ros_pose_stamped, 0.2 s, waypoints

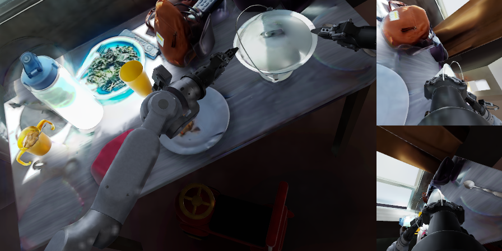R 630 -441 124, 83 42 -38, -16 -47 -87, 5. L 692 -249 124, 48 -81 -35, -17 -47 87, 5. Camera 141 -97 844, 50 6 -87, -37 -89 -27
right_pose: {position: {x: 0.6301, y: -0.4412, z: 0.1239}, orientation: {x: -0.772, y: 0.304, z: -0.372, w: 0.417}}
right_gripper: {position: 0.0047}
left_pose: {position: {x: 0.6923, y: -0.2488, z: 0.1243}, orientation: {x: 0.818, y: 0.058, z: 0.256, w: 0.511}}
left_gripper: {position: 0.0050}

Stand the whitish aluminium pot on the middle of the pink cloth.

right_pose: {position: {x: 0.6299, y: -0.4411, z: 0.1238}, orientation: {x: -0.772, y: 0.303, z: -0.372, w: 0.417}}
right_gripper: {position: 0.0000}
left_pose: {position: {x: 0.6923, y: -0.2488, z: 0.1243}, orientation: {x: 0.819, y: 0.057, z: 0.256, w: 0.511}}
left_gripper: {position: 0.0000}
